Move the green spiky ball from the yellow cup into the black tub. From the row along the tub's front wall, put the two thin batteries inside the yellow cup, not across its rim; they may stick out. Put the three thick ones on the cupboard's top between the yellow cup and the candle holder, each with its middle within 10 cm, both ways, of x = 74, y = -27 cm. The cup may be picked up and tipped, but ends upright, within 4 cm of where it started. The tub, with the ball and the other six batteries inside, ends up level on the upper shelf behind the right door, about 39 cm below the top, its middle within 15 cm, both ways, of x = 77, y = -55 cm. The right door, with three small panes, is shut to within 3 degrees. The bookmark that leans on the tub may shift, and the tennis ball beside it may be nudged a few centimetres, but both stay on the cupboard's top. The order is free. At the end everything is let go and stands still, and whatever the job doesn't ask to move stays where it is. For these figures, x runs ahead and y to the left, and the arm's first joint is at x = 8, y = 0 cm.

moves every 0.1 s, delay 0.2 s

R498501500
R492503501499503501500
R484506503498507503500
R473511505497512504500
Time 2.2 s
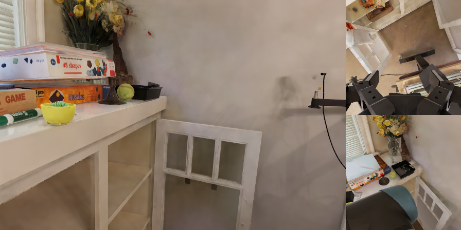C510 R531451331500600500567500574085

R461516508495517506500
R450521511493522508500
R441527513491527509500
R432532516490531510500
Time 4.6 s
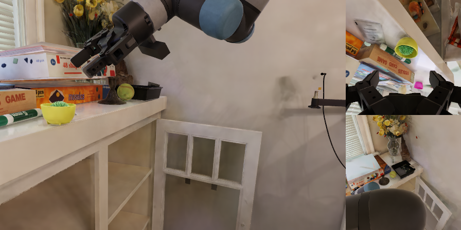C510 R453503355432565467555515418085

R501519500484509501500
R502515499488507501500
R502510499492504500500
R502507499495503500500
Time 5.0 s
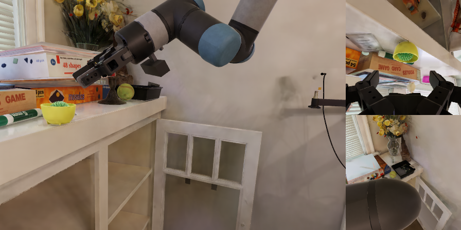C510 R453508356427559465546504411085

R502505499
R502504499
R502504499
R502503499
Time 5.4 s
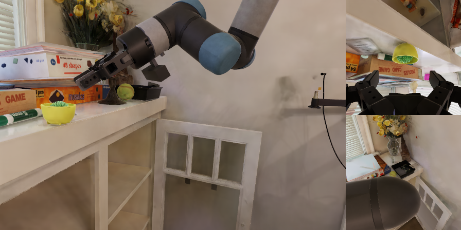C510 R453509355426557464544501410085

R502502499
hold
hold
hold
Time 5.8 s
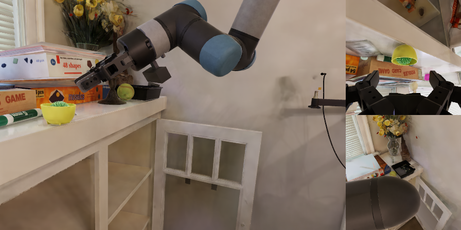C510 R453510355426557464544499410085

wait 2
R496504499501499500494
R493509497501499500494
R490514496501499500494
R489514495
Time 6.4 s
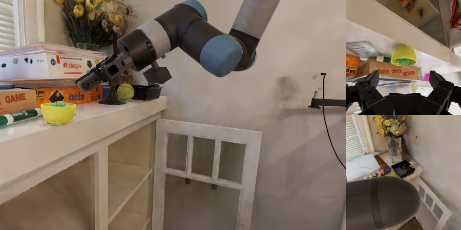C510 R453510355427557464544499410085

R488516495500500500492
R487516494500500500495
R486518494500500500495
R488516494500500500495
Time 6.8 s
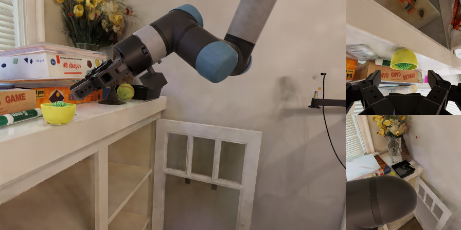C510 R451514354427558464544500410079

R487516494
R487516493
R487514493
R487513493
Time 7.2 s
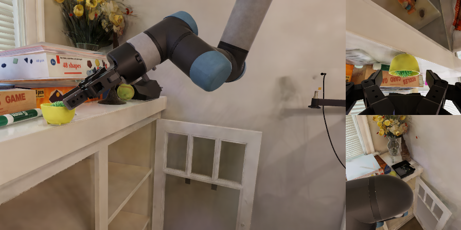C510 R448518353427558464544499410074

R490510495500500500460
R492506496500500500460
R495504498500500500460
R497502498
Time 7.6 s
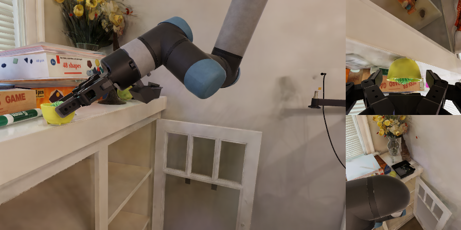C510 R446521351427558464544499410074

R498501499501500501460
R498501499501500501460
R498500499501500500460
R499501499500500500460
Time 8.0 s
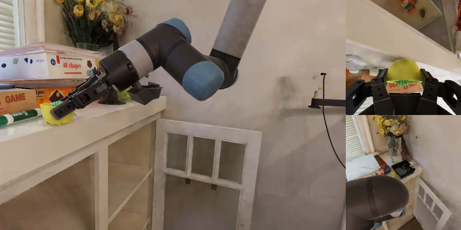C510 R445521351427557464544500410053

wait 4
R501489500
R503477501
R517467505504498494490
R532459510507496488490
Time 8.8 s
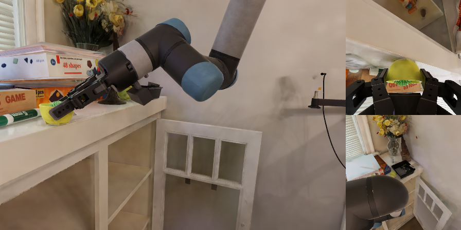C510 R445520351427557464544500410053

R547456516511494482490
R559455519514493478490
R566455521515492475490
R570455522516492474490
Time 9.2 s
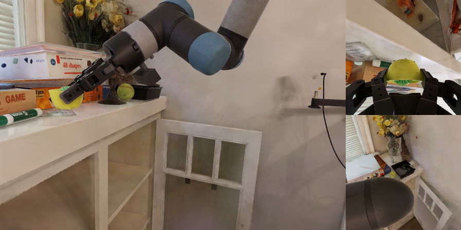C510 R452511354434567465547501412053

R572455522516492474490
R574454522516492474490
R574453523516492474490
R573453523516491474490
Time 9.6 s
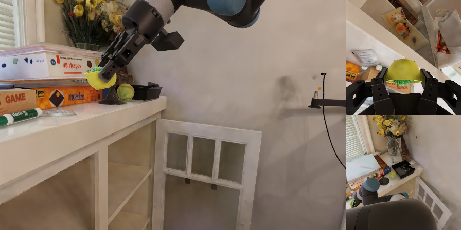C510 R468501359453584472553501415053

R556463518512493480490
R539473512508495486490
R523482507505497492490
R512489504503499496490
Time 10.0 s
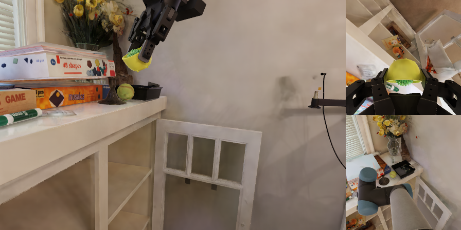C510 R483492364472594480558500419053

R505493503
R502495502
R501496501
R500497501
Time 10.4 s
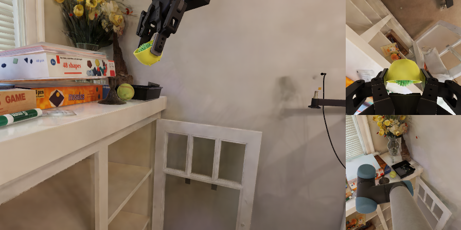C510 R486490365476595482559499419053

hold
hold
hold
hold
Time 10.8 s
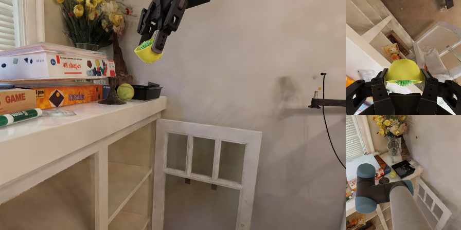C510 R486489365476595482559500419053

hold
R498500503
R493499511500498500490
R485496524501497500490
R476493541502495499490
R467491559502492499490
R461489576503490498490
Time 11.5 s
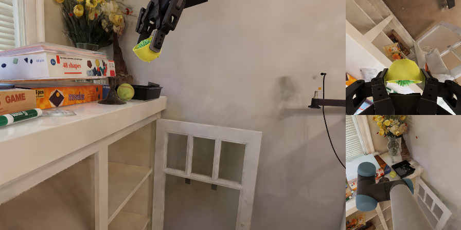C510 R484488369475595482560501420053

R456489592504488497490
R454491606504487497490
R454494618505485496490
R457498627504484496490
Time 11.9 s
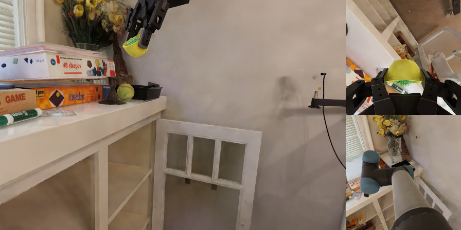C510 R474485387478596483567503426053

R469501599503487497490
R473504602503486497490
R478508605503486497490
R482513615503484496490
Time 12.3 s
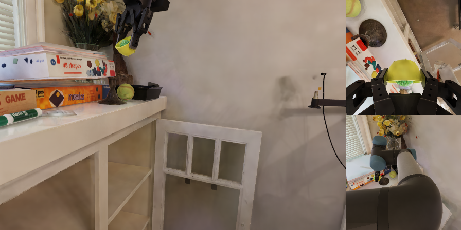C510 R464483415482597484575504434053

R487517621502483496490
R494522621502483496490
R501525615501483496490
R507528606501484496490
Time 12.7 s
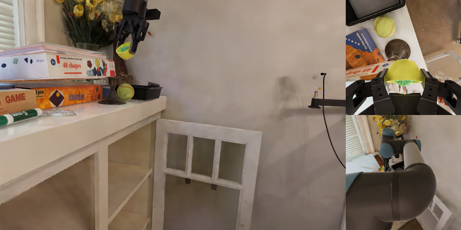C510 R459485442486598485583503445053

R512529595500485496490
R515529582500486497490
R516527568500488497490
R515524553500490498490
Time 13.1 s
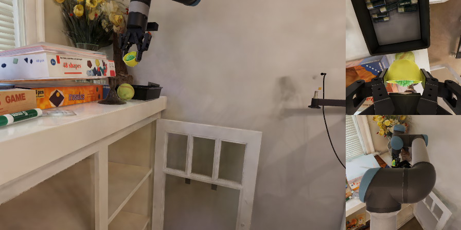C510 R460491470491598485591502458053

R513520537500493498490
R509515523499495498490
R506511513499497499490
R504508506
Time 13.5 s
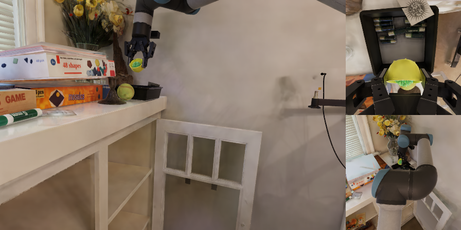C510 R463495480493599484593501464053

R502506502
R501506500
R501505500
R501505499
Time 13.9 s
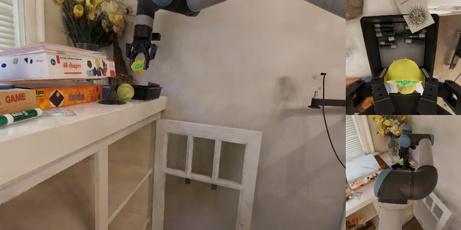C510 R464496481493598484594501465053

R501504500
R500502500
hold
hold
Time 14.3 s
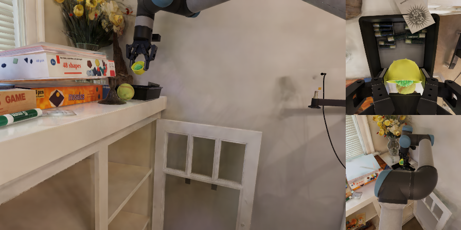C510 R464497481494598483594500465053

hold
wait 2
R498505501507500497490
R496511502513500495490
R495512502514500495490
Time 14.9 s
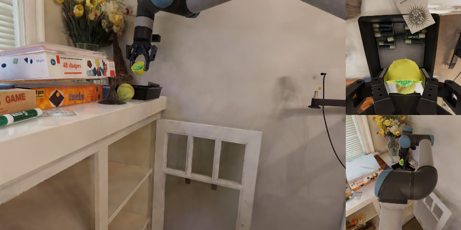C510 R464498481495599485594500465053

R494513502519500494490
R493514503521499493490
R493511502519499494490
R492512502521499493490
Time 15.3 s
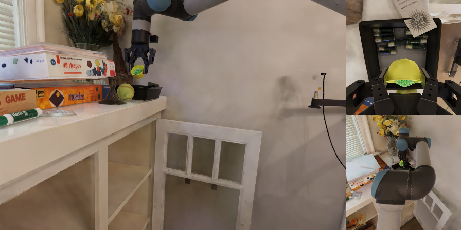C510 R463502482499600496594500465053

R492512502522499492490
R493510502519499493490
R492511502521499493490
R492512502522499493490
